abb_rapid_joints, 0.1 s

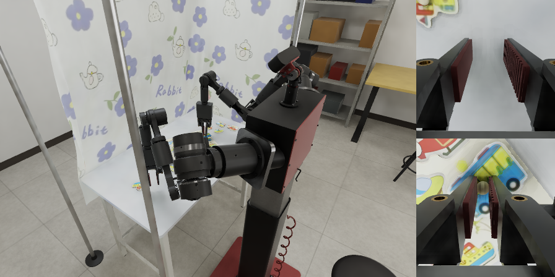R joints -56 90 112 -94 5 124 76, 502 -267 49, 0 0 -100, -93 -36 0, 11. L joints 35 114 -98 -86 9 131 10, 435 240 62, 1 -1 -100, -64 -77 0, 31. Camera -304 806 931, 49 -67 -56, -81 -59 0
T_ROB_R: MoveAbsJ [-56.3,90.2,112.3,-93.7,4.8,124.0,76.2], vmax, fine, tool0;
T_ROB_R: g_MoveTo 11.1;
T_ROB_L: MoveAbsJ [34.8,113.8,-98.4,-86.1,9.0,130.9,9.7], vmax, fine, tool0;
T_ROB_L: g_MoveTo 31.3;

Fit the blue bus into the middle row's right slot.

T_ROB_R: MoveAbsJ [-56.2,90.2,112.3,-93.6,4.8,124.0,76.2], vmax, fine, tool0;
T_ROB_R: g_MoveTo 0.0;
T_ROB_L: g_MoveTo 32.2;
